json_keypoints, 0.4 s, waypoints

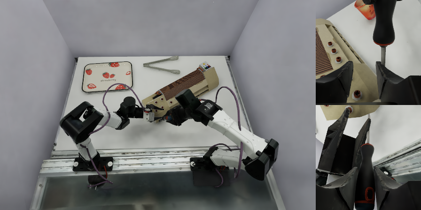R 182 -77 197, 37 37 -85, -73 -45 -51, 26. L 243 -51 121, 2 -99 -11, -89 3 -46, 34. Camera -189 -6 958, 50 -3 -86, -1 -100 3
{"right": {"points": [138.3, -121.2, 299.8, 199.2, -66.3, 209.2, 165.8, -86.8, 185.8]}, "left": {"points": [240.2, 68.6, 134.4, 218.8, -49.8, 109.0, 266.6, -51.5, 133.9]}}

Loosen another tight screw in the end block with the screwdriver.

{"right": {"points": [141.9, -125.4, 312.5, 202.9, -72.6, 223.1, 189.5, -81.4, 211.1]}, "left": {"points": [237.6, 71.7, 150.5, 223.6, -48.2, 132.7, 261.4, -47.8, 155.6]}}
